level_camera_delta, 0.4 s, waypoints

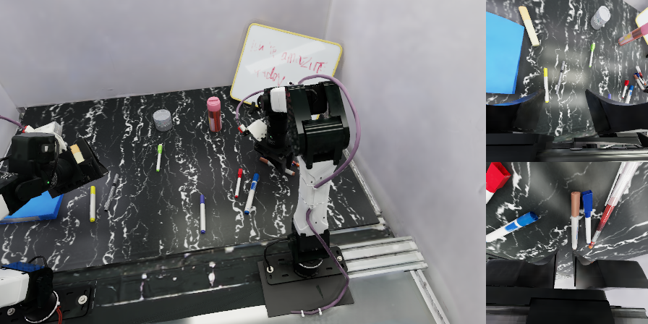R 122 724 627, 0 100 2, 60 -1 80, 30. L -398 631 515, 1 61 80, 91 -33 24, 88. Camera 765, 0 75 67, 100 0 0

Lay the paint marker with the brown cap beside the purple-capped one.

R499496520502493507501 L500500500
